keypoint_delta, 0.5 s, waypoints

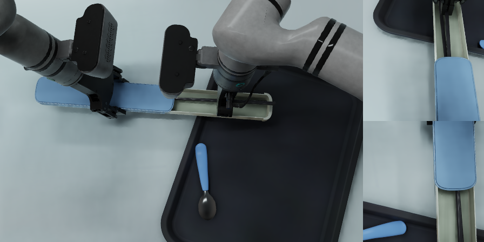R 72 753 233, -2 100 1, 8 -1 100, 5. L -112 761 243, 42 91 -3, -7 0 -100, 50. Camera 826, 0 97 25, 100 0 0

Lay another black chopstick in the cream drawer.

R486502499499501506498501496 L500500500502500542496500458
